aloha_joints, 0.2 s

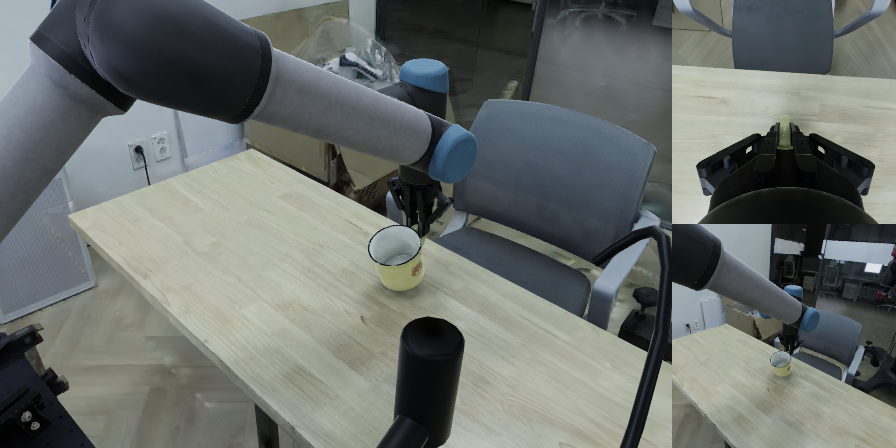R joints -191 -40 69 -122 -89 -12, 797 -16 110, 7 0 -100, 1 -100 0, 15. Camera 37 -528 689, 61 58 -54, 69 -73 0
[-3.334, -0.698, 1.197, -2.131, -1.560, -0.203, 0.18]

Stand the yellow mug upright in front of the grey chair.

[-3.328, -0.641, 1.083, -2.003, -1.568, -0.201, 0.00]
